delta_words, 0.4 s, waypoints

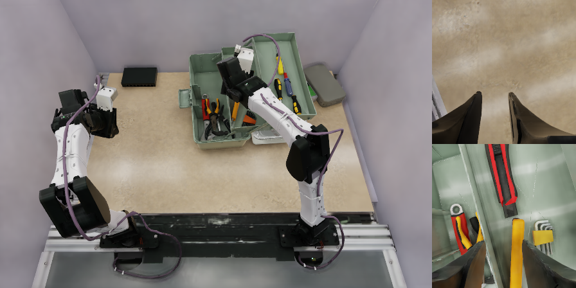R 74 750 653, 9 58 81, 98 9 -17, 40. L -365 788 495, 17 77 61, 96 0 -27, 32. Camera 972, 0 88 48, 100 0 0

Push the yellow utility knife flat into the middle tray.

R right 12 down 3 near 11 tipnear 2 cw 2 tipright 2 close 1 L right 0 tipaway 0 close 1
